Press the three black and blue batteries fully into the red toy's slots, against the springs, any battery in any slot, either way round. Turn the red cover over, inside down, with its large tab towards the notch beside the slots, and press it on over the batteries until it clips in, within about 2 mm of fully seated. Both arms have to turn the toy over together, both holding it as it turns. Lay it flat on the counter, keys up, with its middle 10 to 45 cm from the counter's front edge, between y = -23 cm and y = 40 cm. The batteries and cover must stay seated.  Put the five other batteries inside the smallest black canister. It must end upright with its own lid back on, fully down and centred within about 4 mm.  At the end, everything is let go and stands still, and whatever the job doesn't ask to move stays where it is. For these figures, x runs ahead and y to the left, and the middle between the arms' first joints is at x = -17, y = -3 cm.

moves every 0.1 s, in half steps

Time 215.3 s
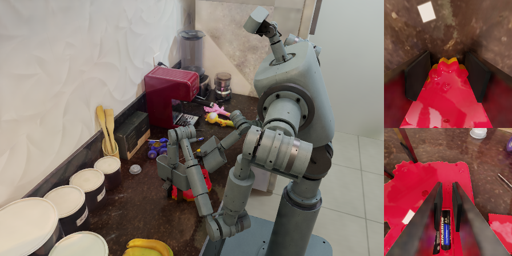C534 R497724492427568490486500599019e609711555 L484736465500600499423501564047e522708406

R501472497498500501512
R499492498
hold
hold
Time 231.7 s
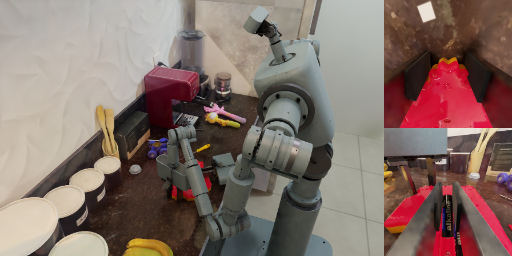C534 R502720485402512486486500599013e651706545 L483736465500600499423501564047e522708406

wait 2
R500508500
R502514499500498500490
R504512498
R504510500
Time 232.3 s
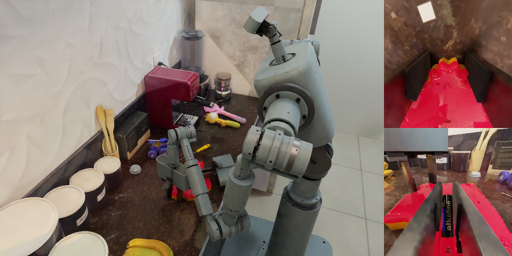C534 R502722485402512485485500599013e651707546 L483736465500600499423501564047e522708406

R505506502
R507504501
R504502500500500500514
R502500499502500499507
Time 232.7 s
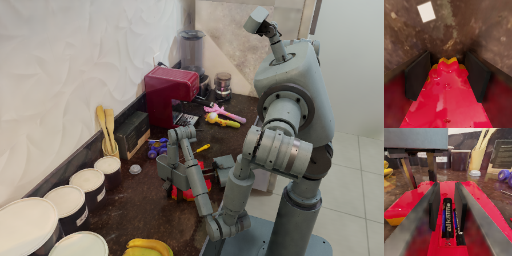C534 R503723485402512485485500599019e651707547 L483736465500600499423501564047e522708406

hold
hold
hold
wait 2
R496498500501500487500
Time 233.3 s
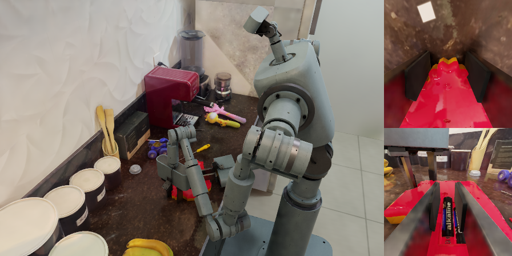C534 R503724485402514485485498599020e651707546 L483736465500600499423501564047e522708406

R488496498504500472500
R488492503500502468500
R488492498500502468500
R485488500503502471500
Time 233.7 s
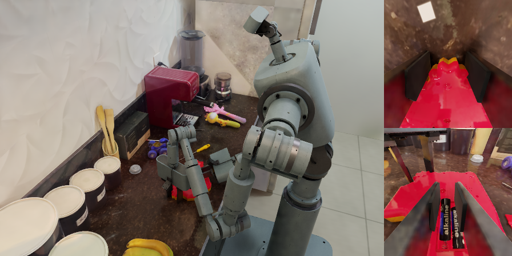C534 R501724485409539487486499599020e647705540 L483736465500600499423501564047e522708406

R487486495504500472500
R485488495504500472504e433506478
R486488497503500471500e425502475
R484484498503500471500
